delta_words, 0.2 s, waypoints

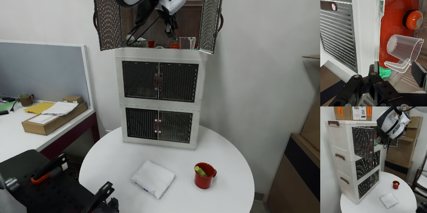R 67 -25 758, 35 61 71, 9 -78 62, 54. Camera 624, 1 40 92, 100 -2 0

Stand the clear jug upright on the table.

R right 10 up 1 away 33 tipaway 2 cw 1 tipright 2 open 1
